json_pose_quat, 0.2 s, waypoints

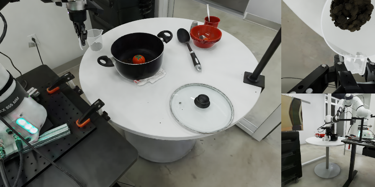R 386 274 106, -14 4 -99, -22 -97 0, 26. Camera 59 -467 582, 45 47 -76, 69 -72 -4
{"arm": {"position": [0.386, 0.274, 0.106], "rotation": [0.010, -0.991, 0.112, 0.072], "gripper": 0.026}}

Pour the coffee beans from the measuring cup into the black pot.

{"arm": {"position": [0.385, 0.272, 0.108], "rotation": [0.008, -0.991, 0.112, 0.073], "gripper": 0.000}}
